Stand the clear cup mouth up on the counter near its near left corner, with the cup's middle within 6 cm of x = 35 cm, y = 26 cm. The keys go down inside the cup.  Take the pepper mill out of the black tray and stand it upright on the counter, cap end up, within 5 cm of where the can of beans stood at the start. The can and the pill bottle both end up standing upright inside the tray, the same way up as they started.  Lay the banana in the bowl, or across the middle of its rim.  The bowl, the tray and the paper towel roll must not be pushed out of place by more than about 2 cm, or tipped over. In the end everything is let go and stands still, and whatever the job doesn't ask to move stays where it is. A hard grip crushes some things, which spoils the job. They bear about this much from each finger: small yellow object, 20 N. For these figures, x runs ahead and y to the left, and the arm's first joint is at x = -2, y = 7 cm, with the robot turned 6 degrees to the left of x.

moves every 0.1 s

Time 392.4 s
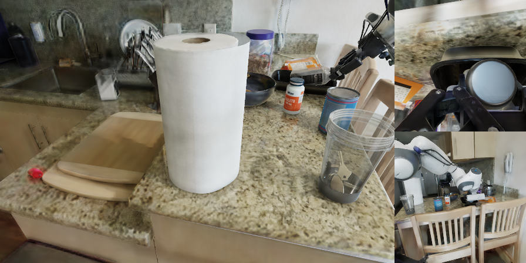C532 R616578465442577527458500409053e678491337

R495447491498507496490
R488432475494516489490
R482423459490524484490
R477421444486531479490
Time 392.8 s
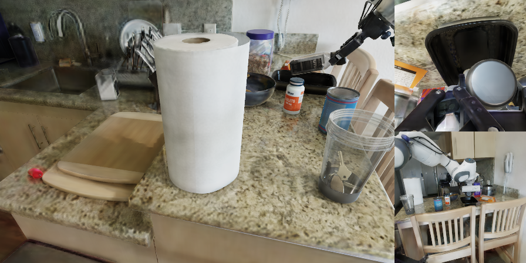C532 R610562461451582530445497417053e669484329

R477422436484535477490
R479425433482538477490
R482427435481539479490
R477433438479541482490
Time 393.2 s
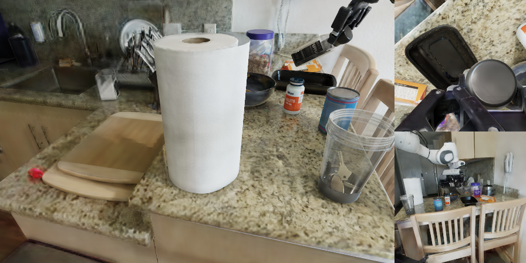C532 R600542441482595524419499442053e652474313

R470437443477541486490
R458448447475541491490
R448458450474541495490
R437474456473540499490
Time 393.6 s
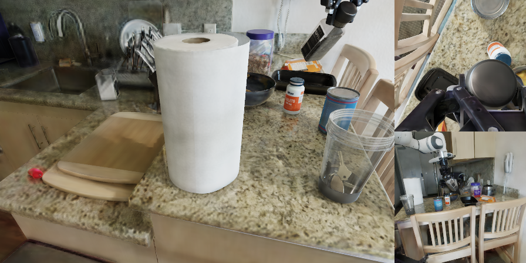C532 R587527420502600505402503481053e647476316

R431486460472540502490
R426504468469541506490e470548574
R424515474468543508490
R427530487467543511490
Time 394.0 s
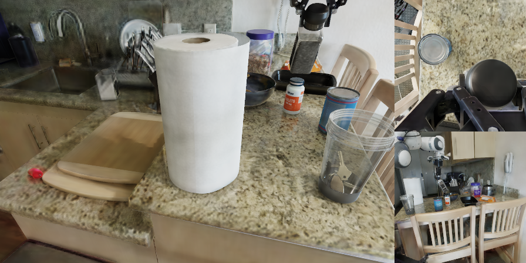C532 R565529408495598480403500523053e642485332

R431539496467542513490
R444542508471537514490
R453542517476533515490
R466537517483526512490
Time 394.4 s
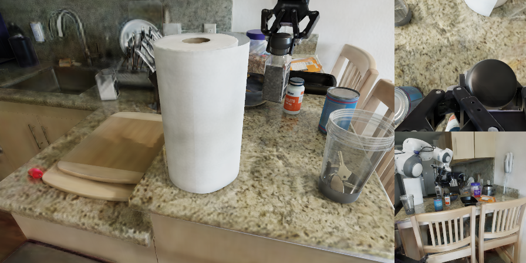C532 R548544411472588461418499558053e640494343

R475534512487520509490
R485529505492512506490
R490526500494507504490
R494519496496504502490
